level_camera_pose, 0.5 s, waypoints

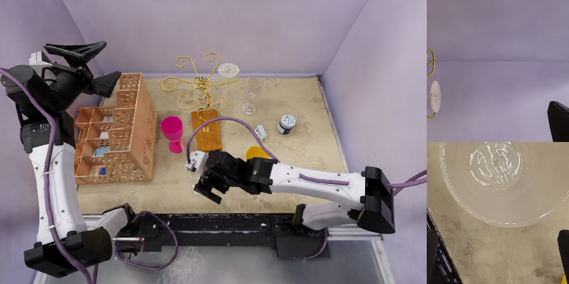R -1 720 241, -56 78 27, 36 -6 93, 86. L -271 387 452, 34 0 94, -1 -100 0, 87. Camera 859, 0 88 48, 100 0 0
R500680310444578527536494593086 L432597363534500594499400500087

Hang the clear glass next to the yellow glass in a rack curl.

R498683312439574529540497592087 L432597363534500594500400500087
